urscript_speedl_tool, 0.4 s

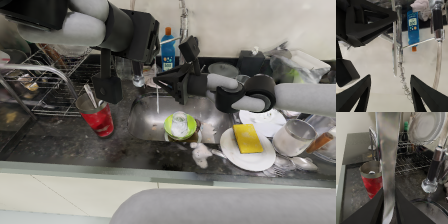R -27 260 373, -91 12 39, 39 0 92, 14. L -47 149 326, 33 58 74, -91 -1 41, 50. Base. Camera 529, 0 72 69, 100 1 0

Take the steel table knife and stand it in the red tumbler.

speedl(in_tool([0.002, 0.004, 0.001, -0.01, 0.01, -0.01]), a=5) # right
rq_move(255) # right
speedl(in_tool([-0.007, 0.003, 0.000, 0.00, -0.02, -0.02]), a=5) # left
rq_move(112) # left
set_base([0.000, 0.000, 0.000])
